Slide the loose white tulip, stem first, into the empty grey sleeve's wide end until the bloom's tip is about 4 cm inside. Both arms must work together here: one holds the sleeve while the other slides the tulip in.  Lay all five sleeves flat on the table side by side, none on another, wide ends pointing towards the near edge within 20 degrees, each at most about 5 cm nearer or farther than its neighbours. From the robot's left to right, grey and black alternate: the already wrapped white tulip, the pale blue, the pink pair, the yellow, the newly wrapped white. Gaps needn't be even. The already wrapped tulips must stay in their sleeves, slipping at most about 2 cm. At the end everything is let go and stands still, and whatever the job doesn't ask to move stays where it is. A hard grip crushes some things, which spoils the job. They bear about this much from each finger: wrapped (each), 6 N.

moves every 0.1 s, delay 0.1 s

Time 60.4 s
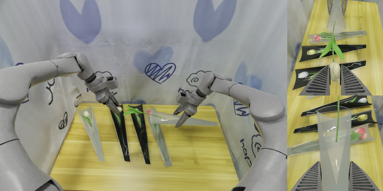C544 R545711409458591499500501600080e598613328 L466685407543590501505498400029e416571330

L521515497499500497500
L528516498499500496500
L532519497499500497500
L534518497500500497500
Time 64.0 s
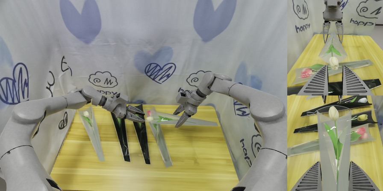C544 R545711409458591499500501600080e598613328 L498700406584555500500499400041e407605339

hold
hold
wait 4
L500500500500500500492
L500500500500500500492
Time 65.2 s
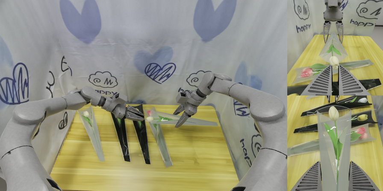C544 R545711409458591499500501600080e598613328 L497700406584554500500499400012e407606339

hold
hold
hold
hold
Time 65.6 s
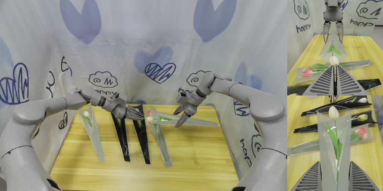C544 R545711409458591499500501600080e598613328 L497700406584554500500499400006e407606339

hold
L506503499
L512506499
L518507498
L519507498
L519506499
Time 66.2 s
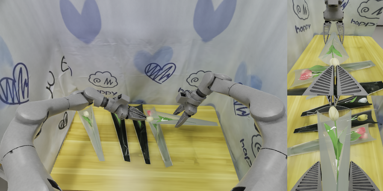C544 R545711409458591499500501600080e598613328 L502701407584554500500500400006e409607340

L519506500
L519506501
L518506501
L516505501e505504503
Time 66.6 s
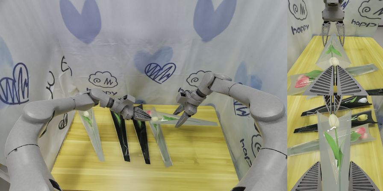C544 R545711409458591499500501600080e598613328 L510703407584554500500500400006e412608342

L514504501e503504502
L509508499
L505507499
L504505500
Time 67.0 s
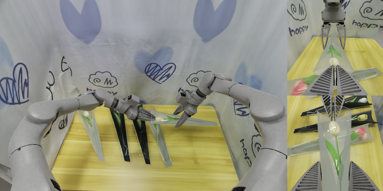C544 R545711409458591499500501600080e598613328 L514703407585553500500499400006e414609342

L505504500
L505504500
L505504500
L505504500
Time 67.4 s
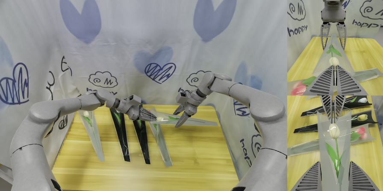C544 R545711409458591499500501600080e598613328 L516704407584554500500499400006e415610343

L506503500
L504502500
L502502500
L500502501
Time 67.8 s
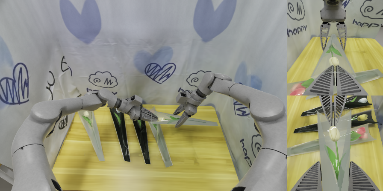C544 R545711409458591499500501600080e598613328 L518704407584554500500500400006e416610343

L500502501
hold
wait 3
L486495499
L472490498
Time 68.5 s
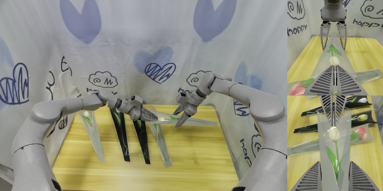C544 R545711409458591499500501600080e598613328 L516704407584554500500499400006e415609343

L470489499
L469489499502500501500
L465489498503501503500
L473491499503502502500
